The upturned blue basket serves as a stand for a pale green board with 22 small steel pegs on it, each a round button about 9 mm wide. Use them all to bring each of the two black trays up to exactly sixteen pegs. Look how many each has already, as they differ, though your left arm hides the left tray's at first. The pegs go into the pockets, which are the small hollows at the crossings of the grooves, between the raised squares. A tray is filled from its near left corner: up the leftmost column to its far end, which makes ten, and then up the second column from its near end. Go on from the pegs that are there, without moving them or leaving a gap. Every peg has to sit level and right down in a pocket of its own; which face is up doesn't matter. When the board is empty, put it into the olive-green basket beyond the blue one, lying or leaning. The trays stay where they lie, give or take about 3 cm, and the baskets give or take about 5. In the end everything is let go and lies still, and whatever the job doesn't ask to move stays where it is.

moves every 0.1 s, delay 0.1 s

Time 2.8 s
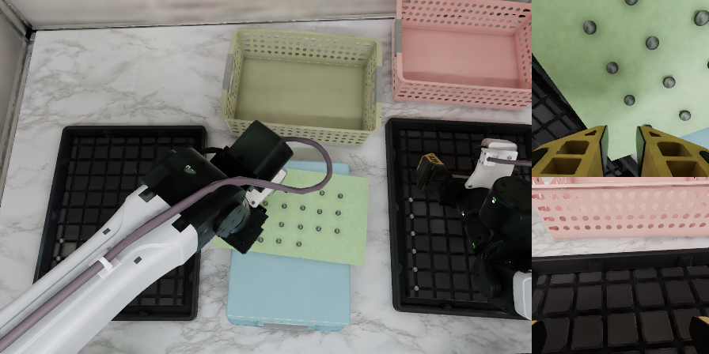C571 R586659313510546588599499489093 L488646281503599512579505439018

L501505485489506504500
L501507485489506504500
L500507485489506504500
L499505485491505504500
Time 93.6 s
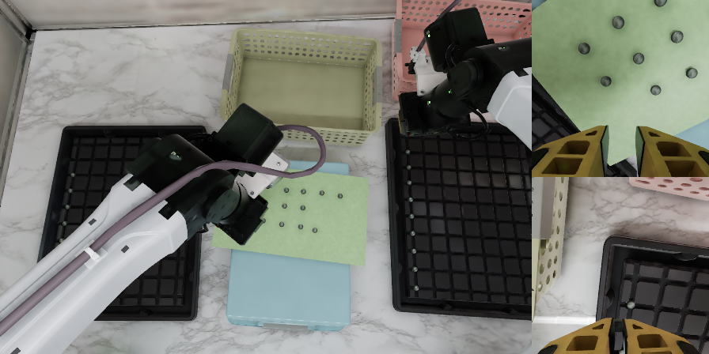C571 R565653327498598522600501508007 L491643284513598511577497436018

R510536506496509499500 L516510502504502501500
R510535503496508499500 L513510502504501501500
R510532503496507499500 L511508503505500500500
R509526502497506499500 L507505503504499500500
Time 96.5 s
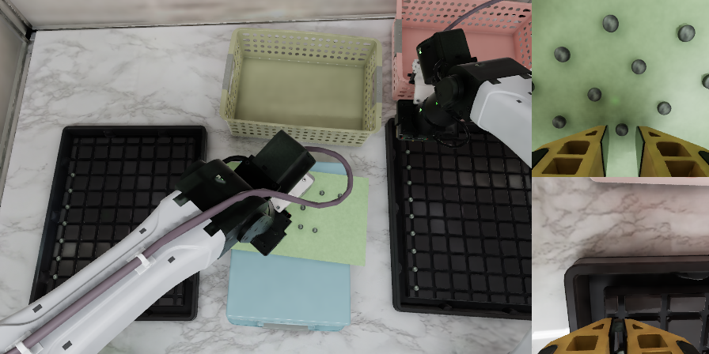C571 R568667329501598520600500495007 L499650283513598515573500432018

R502504499 L500505500
R502504499 L500503500
R502504499 L500502500
R501503499
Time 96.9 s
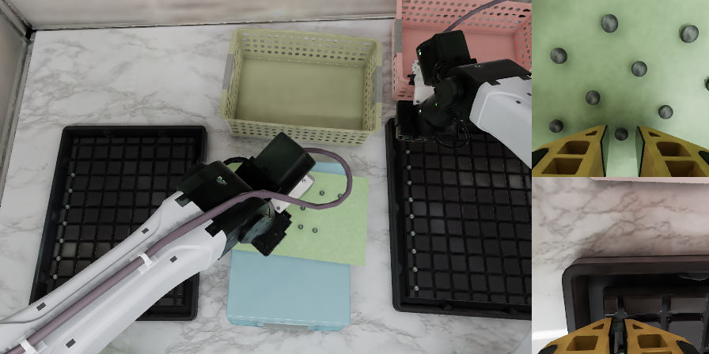C571 R568667329501598520600500495007 L499651283513598515573500432018

R501503499
R501503499
R501503499
hold
hold
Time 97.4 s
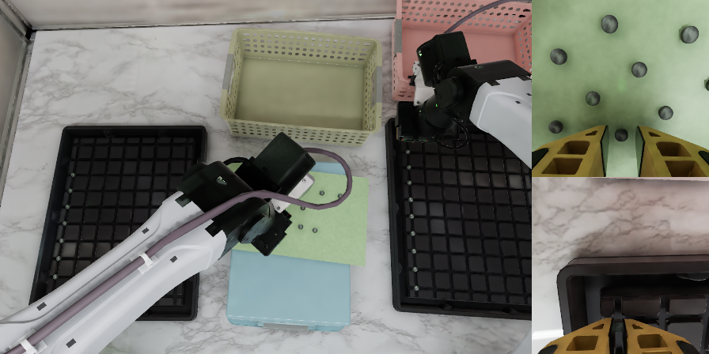C571 R569668329501598519600500494007 L499651283514598515573500432018

hold
hold
R499500500500499501514 L499501500500500500495
R499500500500499501511 L499501500500500500495
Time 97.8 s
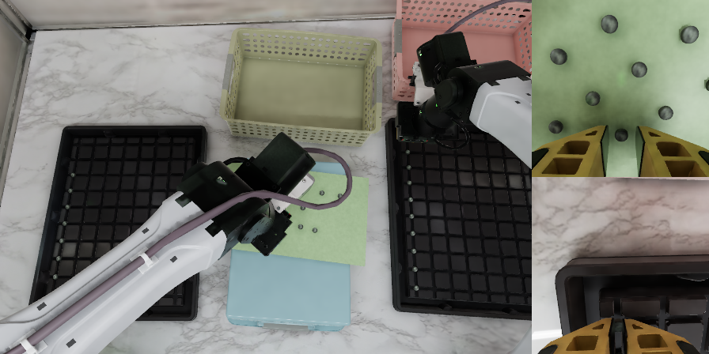C571 R569668329501598519600500494011 L499651283514598515573500432016

R499500500500499500506 L499501500500500500493
L498501500500500500494
L498501499499500500495
L497501499499500501495
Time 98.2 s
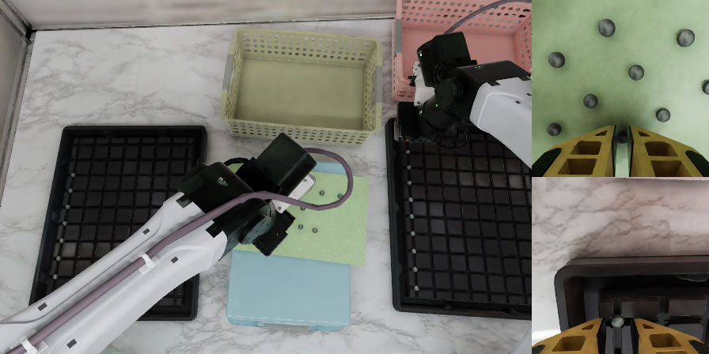C571 R569668329501598519600500495018 L499651283514598515573500432007

L497501499499500501495
L498501499499500501495
L497501499499500501506
L498501499
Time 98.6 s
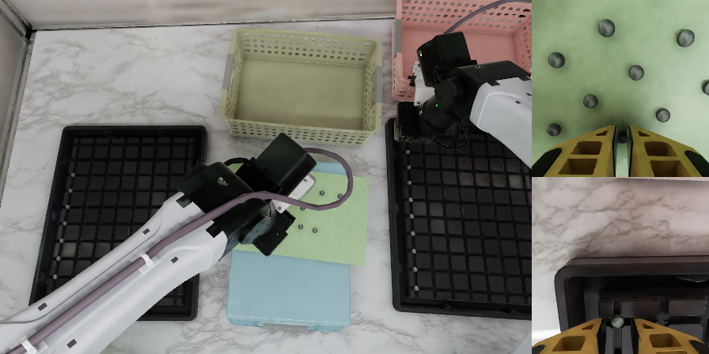C571 R569668329501598519600500495018 L499651283514598515573500432007

L498501498
L498501498
L498501498
L498501498
L499501498
R500490499499498500500 L499496499
R499481499498495500500 L499491500
R496465496497491500500 L491479503500498500500
R492450494497488499500 L482466506500495500500
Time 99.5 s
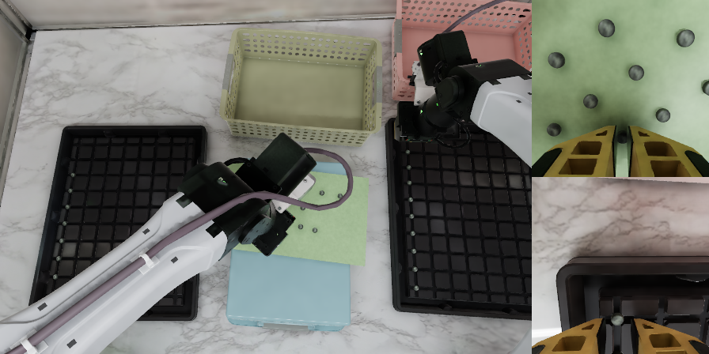C571 R569666329501598519600499498018 L499651283514598515573500432007

R488451487497487499500 L470464512500493500500
R486456479496488499500 L464463519502491498500
R482459474495488500500 L461465519504492497500
R485460480498491500500 L474467513505496496500
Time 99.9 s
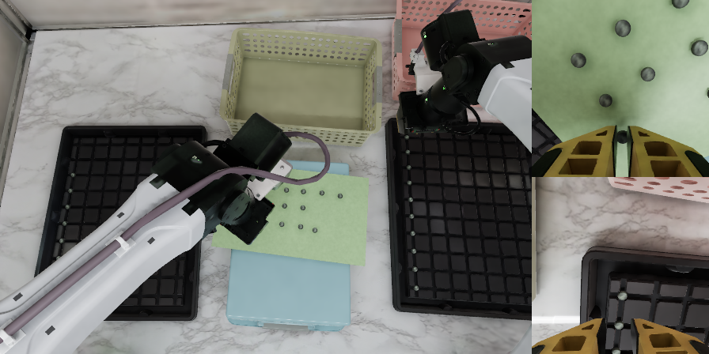C571 R566659326502599513600497509018 L487648287508599512580500441007

R484456482501492501500 L475470512506497495500
R482456479502492501500 L472474513505496496500
R478456475501491501500 L465477515504495496500
R482461480502493501500 L472480511504496497500
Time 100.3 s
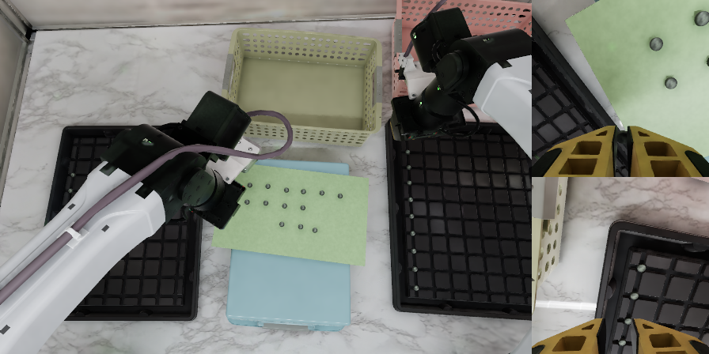C571 R561653322501599511598497518018 L477645292508599515585501447007

R482465479501493501500 L473482509504497497500
R482467478501493501500 L472483510504497497500
R478466474501491501500 L465482514504496497500
R482467478502493501500 L472482512504496496500
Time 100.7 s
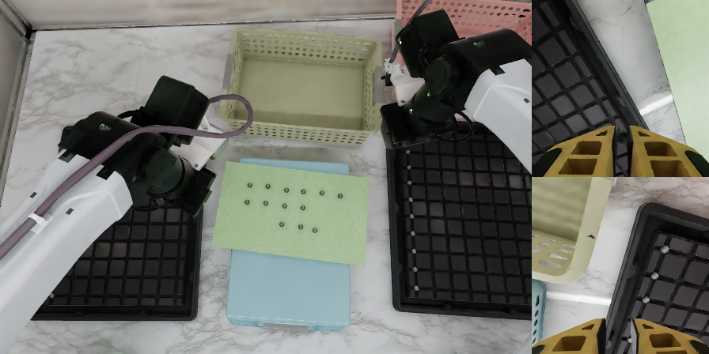C571 R555650317501600510597497525018 L465645296506599515589502454007

R482469476501493501500 L474483511504497496500
R482473474500493501500 L474484511504497496500
R479475470499491501500 L469485514504496496500
R483476474500493501500 L477485512504497496500
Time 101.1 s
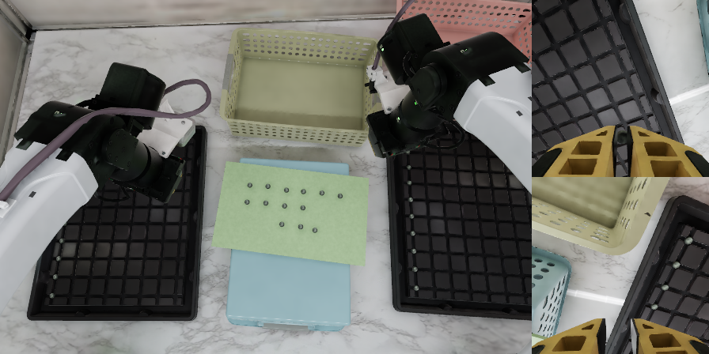C571 R549646312500600509594497533018 L454645299504599515592503461007

R484478472499493501500 L478487513504498496500
R485480470498493500500 L477490516505498496500
R482482466498492500500 L471492520505496495500
R486482471498494500500 L477492519505497496500
